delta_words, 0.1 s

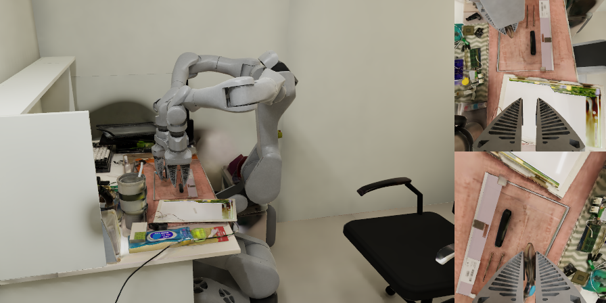R -288 749 1714, -7 99 12, -86 0 -51, 20. L -194 689 1514, -4 97 26, 99 0 14, 27. Base. Camera 805, 0 34 94, 100 0 0

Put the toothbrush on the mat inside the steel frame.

R right 2 down 5 near 6 cw 1 close 20 L right 0 open 1
